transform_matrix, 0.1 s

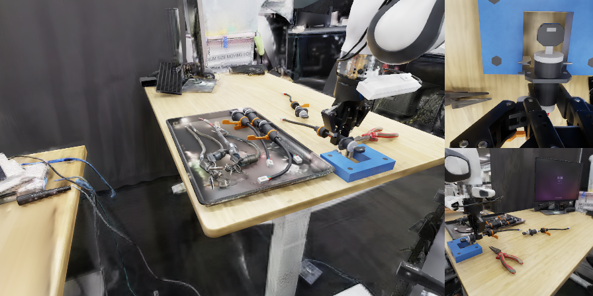R 439 -75 47, 3 -2 -100, 35 94 -1, 27. Camera 206 534 346, 66 -58 -48, -67 -74 -3
matrix: -0.936 0.352 0.033 0.439 0.351 0.936 -0.020 -0.075 -0.038 -0.007 -0.999 0.047; gripper: 0.027

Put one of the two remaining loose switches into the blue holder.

matrix: -0.935 0.352 0.033 0.439 0.352 0.936 -0.020 -0.075 -0.038 -0.007 -0.999 0.039; gripper: 0.000
